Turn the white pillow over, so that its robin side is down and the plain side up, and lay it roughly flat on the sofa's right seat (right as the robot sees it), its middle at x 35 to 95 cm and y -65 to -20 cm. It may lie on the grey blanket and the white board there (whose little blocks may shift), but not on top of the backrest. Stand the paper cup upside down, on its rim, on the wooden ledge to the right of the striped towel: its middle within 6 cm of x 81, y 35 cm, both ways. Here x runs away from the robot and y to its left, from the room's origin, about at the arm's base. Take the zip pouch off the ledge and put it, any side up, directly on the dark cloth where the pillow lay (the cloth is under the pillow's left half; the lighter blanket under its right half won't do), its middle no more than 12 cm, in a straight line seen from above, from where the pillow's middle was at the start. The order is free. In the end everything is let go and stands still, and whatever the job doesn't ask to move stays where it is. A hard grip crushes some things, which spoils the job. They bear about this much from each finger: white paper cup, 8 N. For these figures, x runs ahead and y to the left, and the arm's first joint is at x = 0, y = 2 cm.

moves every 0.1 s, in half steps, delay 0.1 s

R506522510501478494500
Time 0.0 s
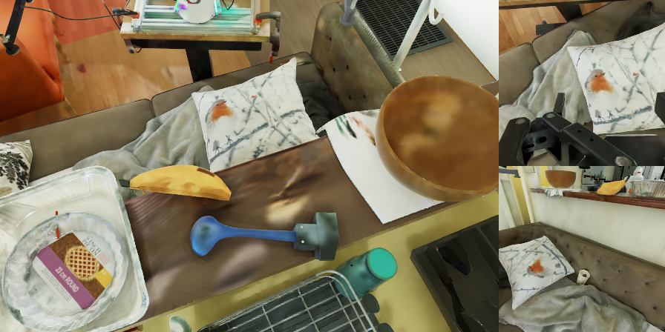C564 R468671462492595529599511493087e450596558

R512546519504456488500
R516568528505440485500
R517580534505432482500
R516582540504430481500
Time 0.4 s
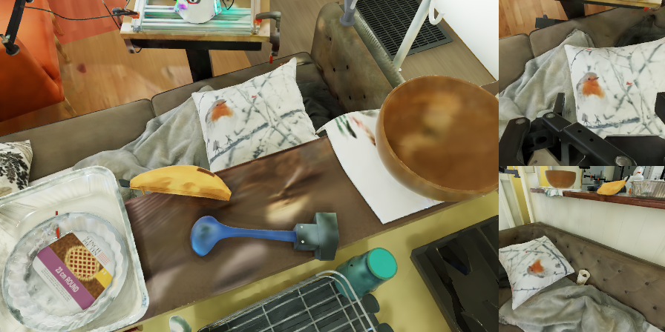C564 R470677463491595530599505514087e450596558

R512578542504428481500
R511576543503428479500
R510574541503428479500
R510574541503426479500
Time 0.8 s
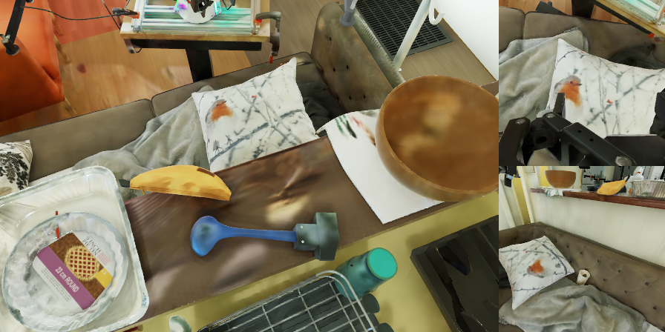C564 R473689468489595531588494548087e448596559

R510574541503426479500
R511574540503426479500
R511574540502426480500
R518574539503428482500
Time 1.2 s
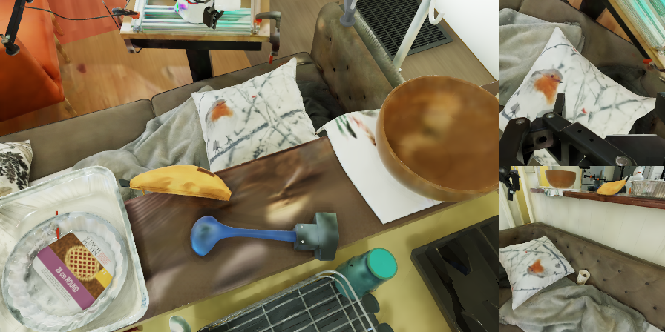C564 R476701473488595530563484576087e447596559

R524576537505426485500
R539578535506426491500
R552582529510426496500
R566588525511424502500
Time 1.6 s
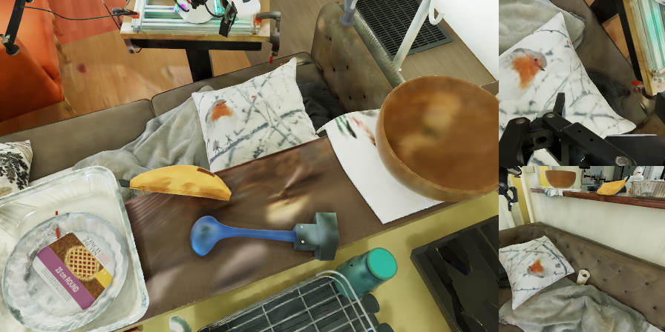C564 R481712479484595529530477593087e447596558

R575592521513424506500
R579594520514424508500
R583594516515424509500
R587590511515426509500
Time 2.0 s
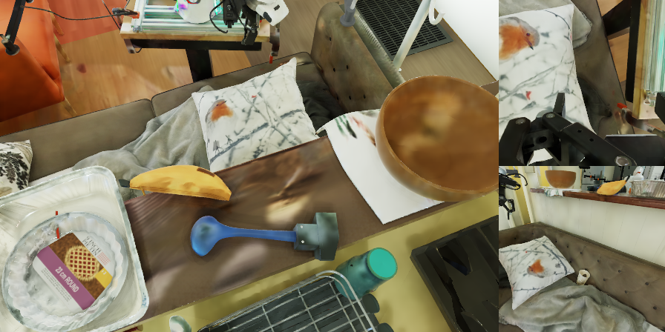C564 R492725484471592526494471596087e452596548

R591590509515426509500
R593590507515426509500
R594592509515426509500
R595592508517426508500
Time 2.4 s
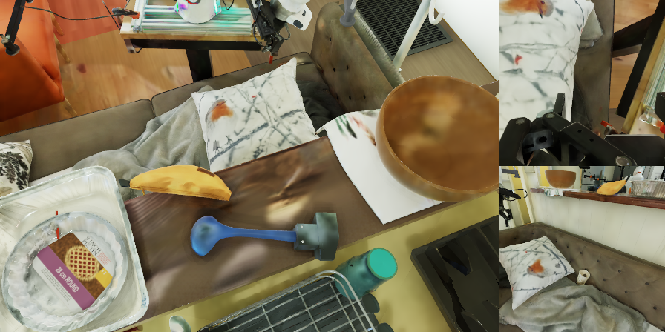C564 R505739488457588517457463582087e464601532

R596594510517426508500
R597594511518428510500
R600596515516428511500
R604598529515432516500
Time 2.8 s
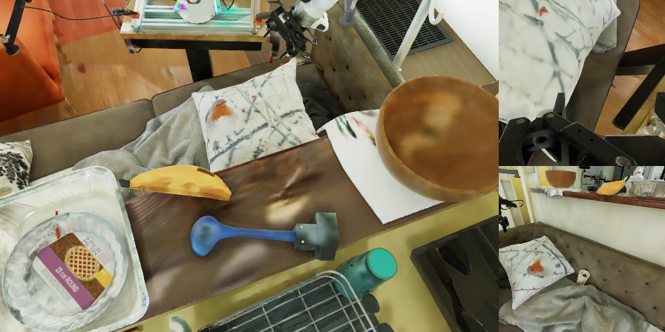C564 R516751491449586507435456561087e475608521

R605598542514436522500
R607596564510442534500
R611598581506446543500
R618600596503450550500
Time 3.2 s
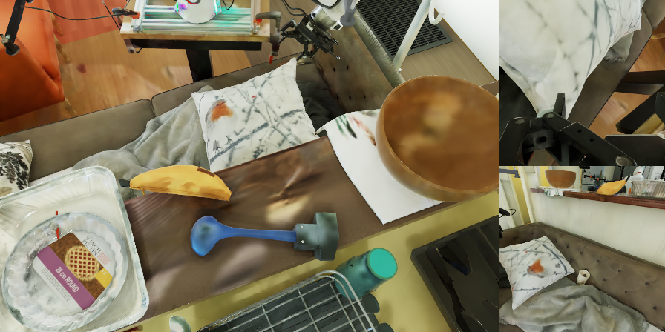C564 R532766501438578492424443532087e494625515

R622606605498452553500
R590580571497468540500
R556554533497482525500
R526526493499496513500
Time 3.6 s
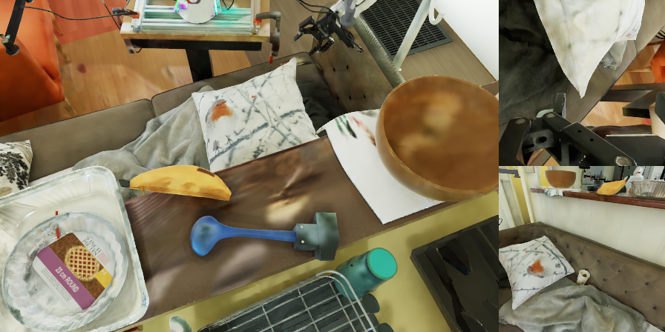C564 R546779518427564478432428516087e512644519

R513502468499502506500
R507488467
R504486476
R501490490
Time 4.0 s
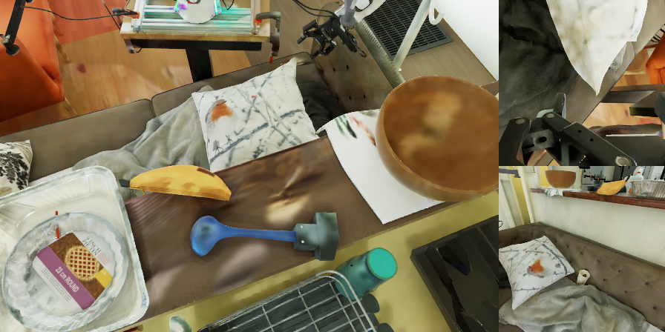C564 R547780515425563479434427517087e516650520

R500496500
R498500504
R499500506
R499500506
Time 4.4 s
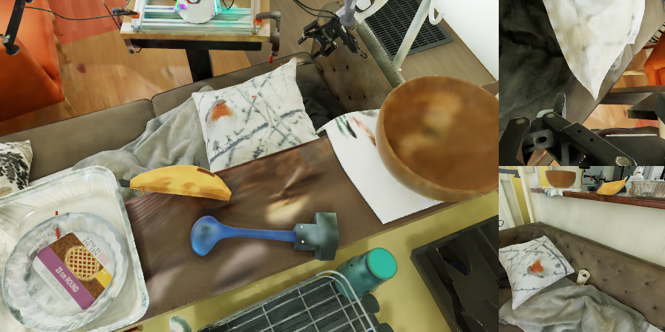C564 R547779514425563479434427517087e515650519

hold
hold
hold
R496502498
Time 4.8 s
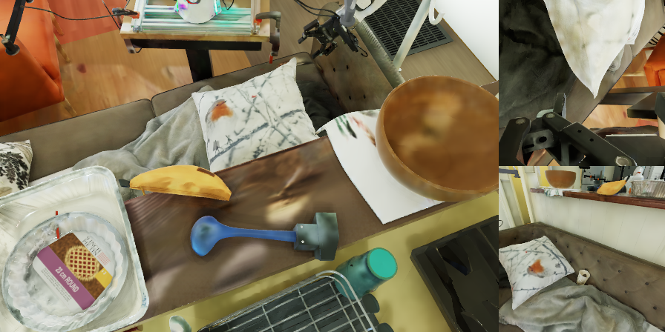C564 R547779514425562478434427517087e516650520

R496502498
R496502498
R480522491
R464540485
R452558481
R448570481
R447570484
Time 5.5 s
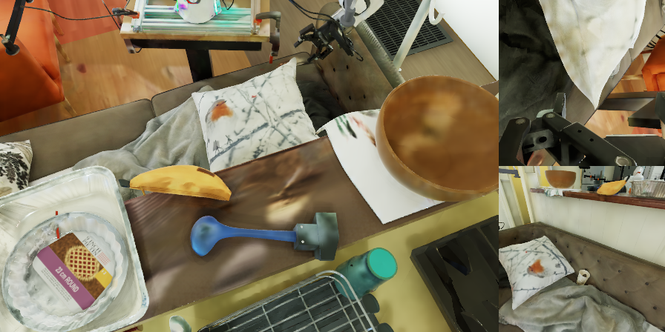C564 R541784511424561477435425516087e515652518

R446568487
R465546494
R483528499
R499512503
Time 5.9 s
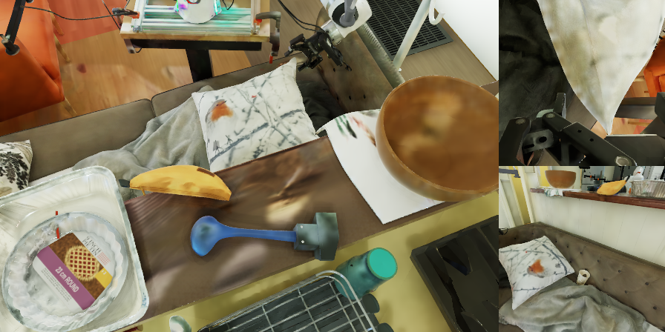C564 R534792509423560477436425516087e515654516

R508504505
R508504505
R508504505
R505502504
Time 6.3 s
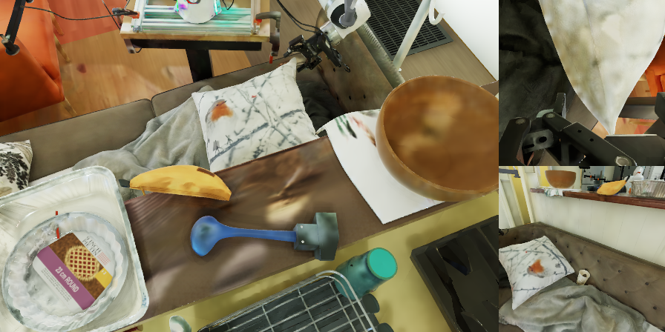C564 R534793509424561478435426517087e515654515

hold
hold
R498496501
R500494500
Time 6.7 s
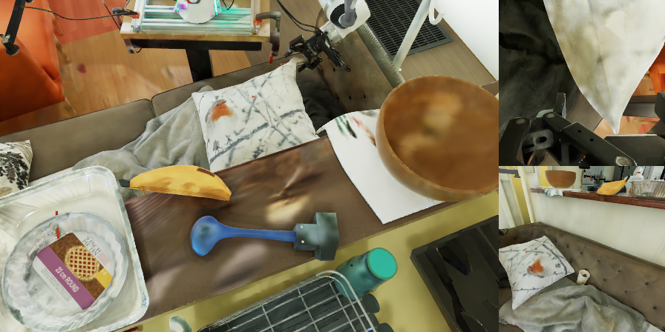C564 R535793509425562478434427517087e515654515

R500496500
hold
hold
hold
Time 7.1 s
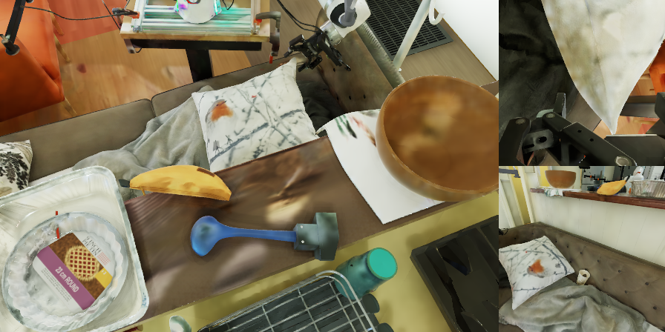C564 R535793509425563478434427517087e515653515

hold
hold
R500500500501500502460
R500500500501500502460
R500500500501500502460
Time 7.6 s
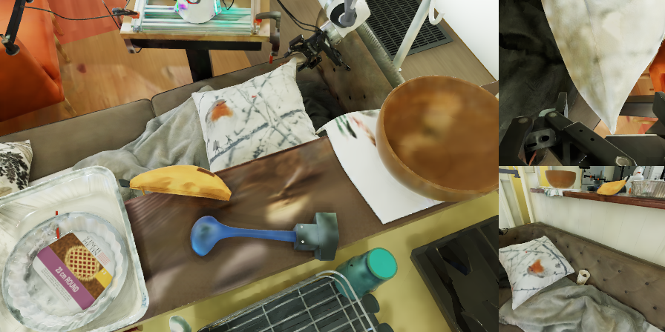C564 R535793509425563478434427517079e515653515

R500500500501500502460
R500500500501500502460
R500500500501500502460
R500500500501500502460
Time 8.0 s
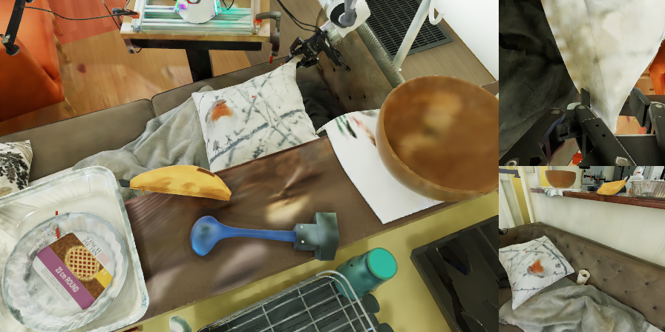C564 R535793509425563478434427517040e515653515

R499500498501500502465
R499502498501500502473
R499502498499500503474
R499500498499500503475
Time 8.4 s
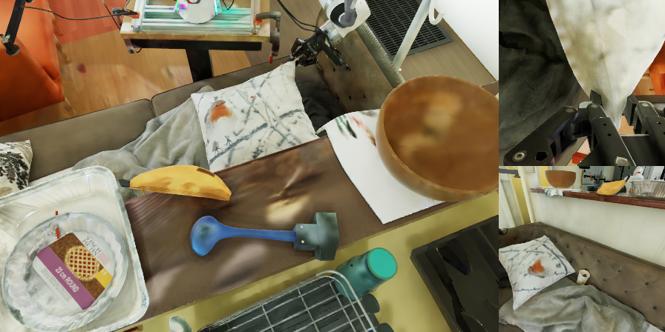C564 R535793510425563478434427516025e515653515

R499500498499500503475
hold
hold
hold
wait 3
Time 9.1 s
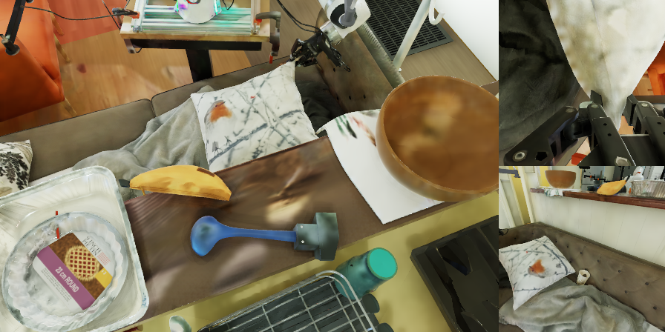C564 R535793509425562478435426516025e515654515

hold
hold
R492442488510490494490
R485388476520480487490
R475334461523464481490
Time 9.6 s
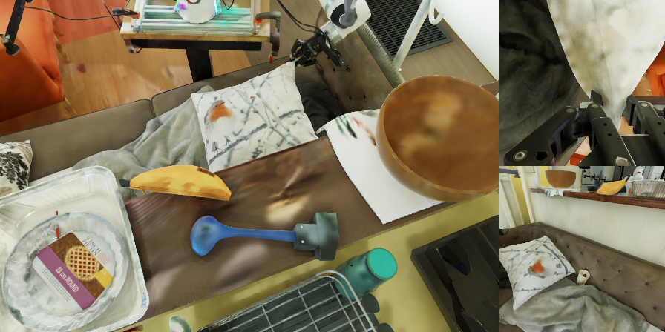C564 R535791509425562478435426514024e513651515

R468298449519452474490
R457284440511440469490
R445284436501434468490
R430290431496434467490
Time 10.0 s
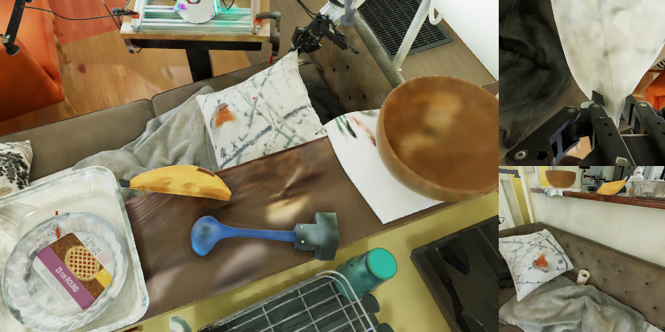C564 R534764501438573471426433491023e496626517

R422296426490434466490
R417302418490440462490
R418298408486446459490
R422290396484454456490
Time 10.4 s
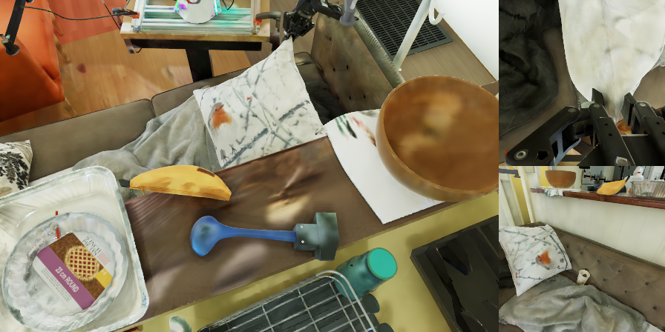C564 R526745493455580461423443471022e474605531

R430274383479462449490
R435264373476472444490
R434264374475478442490
R426278381476488444490
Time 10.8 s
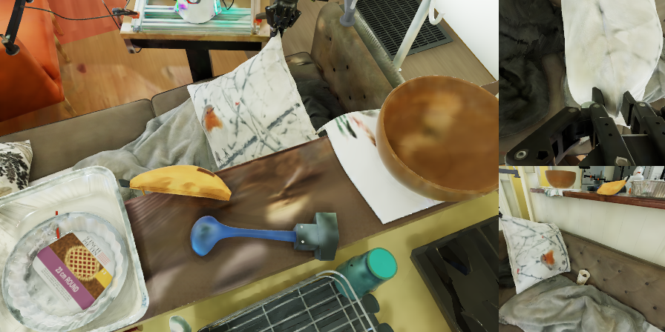C564 R516722476477587456419458460022e450597556

R421308394482494450490
R419338400489504453490
R426356398494512457490
R426368391496522457490
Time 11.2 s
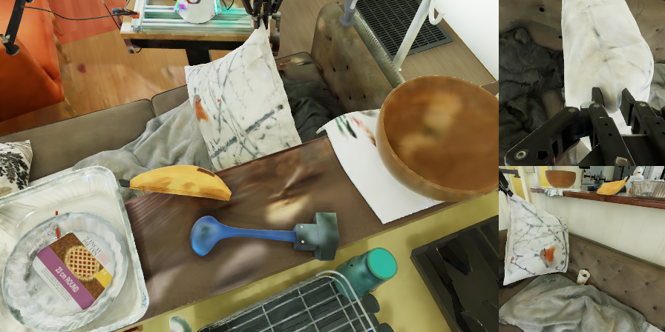C564 R500694456497587451409478466022e429601572

R423372383499530461490e460508493
R404384386498538463490e470506491
R385398393498544468490
R363420412498550471490
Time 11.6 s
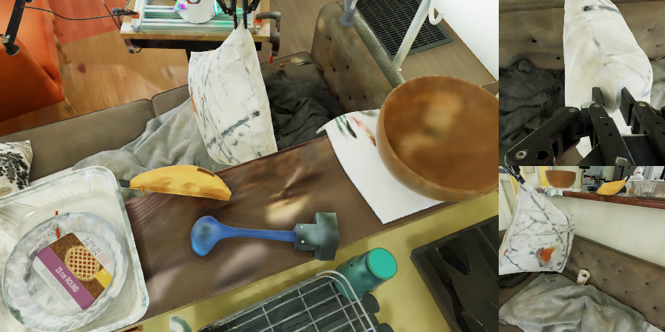C564 R485680441504588453401496485021e423602573

R347434424496556472490
R340444436494564475490
R340450443490568478490
R352452450489574483490
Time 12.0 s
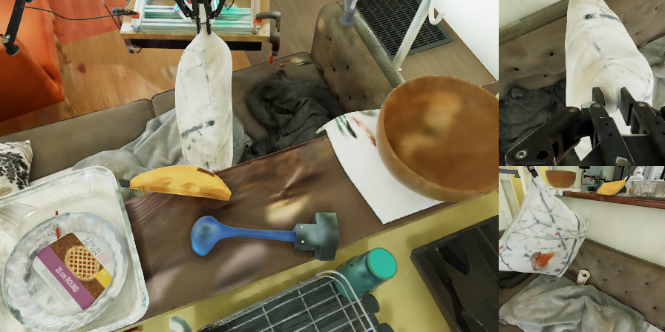C564 R464675433501588453401507511021e423603574

R363454449487576487490
R375456449486580492490
R381458448486582500490
R386458447486582504490
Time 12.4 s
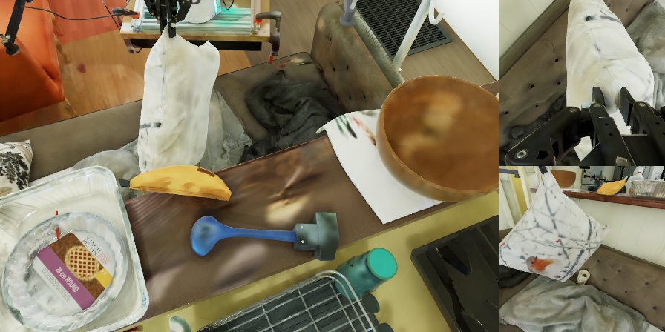C564 R442673428489588454413514548021e429602575

R387460446487584506490
R392460446488584508490
R395460446489584509490
R399460446489582509490
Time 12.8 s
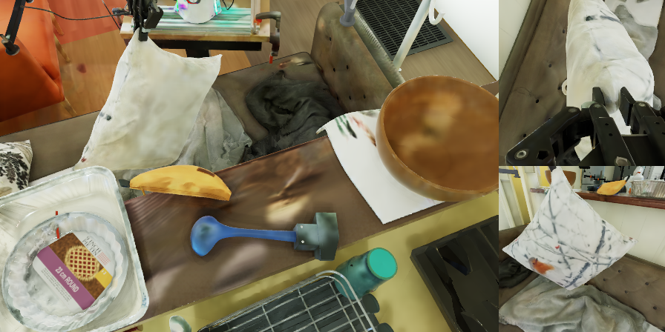C564 R423671425466587463445514583021e439598567

R401460445489582512490
R402460444490582514490
R403462445491582513490
R408464445491582513490
